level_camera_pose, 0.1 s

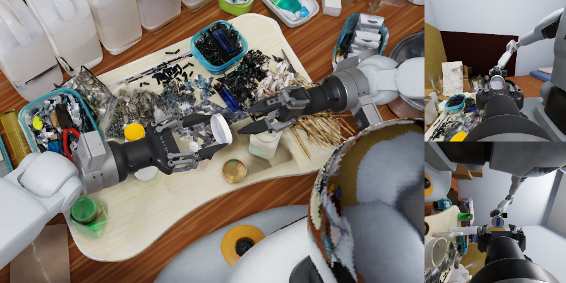R 60 975 445, -90 -21 -39, 19 -98 8, 75. L 7 965 421, 90 21 38, 39 0 -92, 56. Camera 1230, 0 92 38, 100 0 0
R515744361410479461519402508075 L502741355590521538539500408056

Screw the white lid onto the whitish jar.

R513743360410480461519402508076 L502741355590521538539500408014
